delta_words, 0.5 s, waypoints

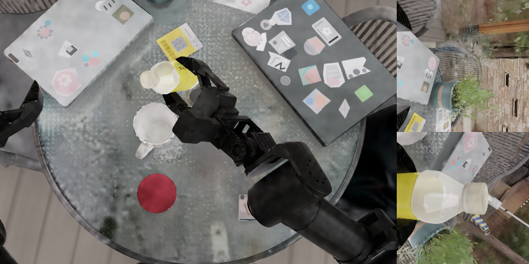R -48 732 301, -61 34 72, 47 -58 67, 59. L -332 664 280, 27 27 92, 96 0 -28, 94. Camera 873, 0 97 24, 100 0 0

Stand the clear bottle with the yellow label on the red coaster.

R down 1 tipaway 23 ccw 13 tipright 27 close 41
